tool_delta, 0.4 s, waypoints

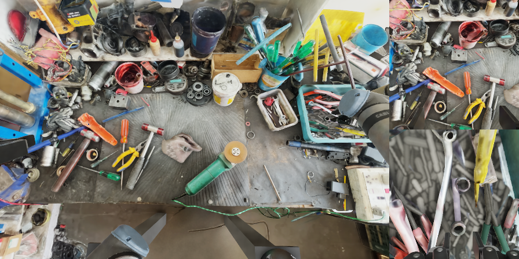R 569 731 268, -13 99 5, -33 0 -94, 30. L -371 367 88, 2 87 49, 100 -1 -2, 88. Camera 795, -1 96 28, 100 1 0

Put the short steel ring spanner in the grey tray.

R498498536501503501501
